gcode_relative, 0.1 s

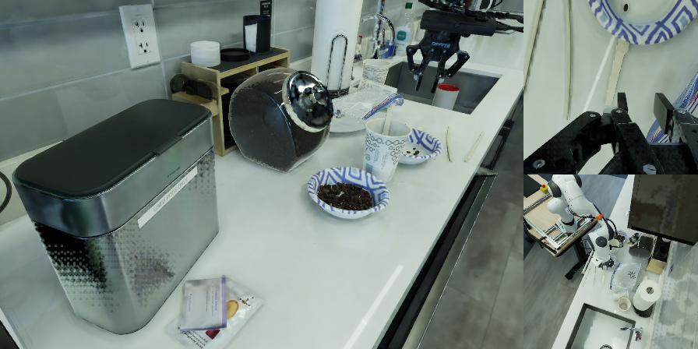R 622 -157 136, 5 -1 -100, 73 69 3, 32. Camera 78 571 401, 75 -38 -54, -45 -89 1

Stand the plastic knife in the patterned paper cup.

G91 G1 X2.2 Y-6.3 Z-4.9 A0.5 B0.6 C-1.0 S32.4
